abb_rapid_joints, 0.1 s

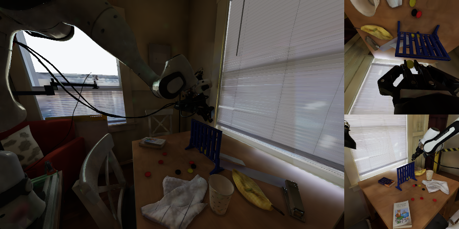R joints -22 19 0 -112 0 168 -4, 698 -282 298, 54 -22 -81, 30 95 -6, 30. Camera 196 -511 453, 69 69 -24, 71 -71 0
MoveAbsJ [-21.8,18.6,-0.4,-112.3,-0.4,168.0,-4.4], vmax, fine, tool0;
g_MoveTo 30.4;

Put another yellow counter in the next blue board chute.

MoveAbsJ [-22.9,22.4,1.1,-110.6,2.3,173.1,-3.4], vmax, fine, tool0;
g_MoveTo 0.0;
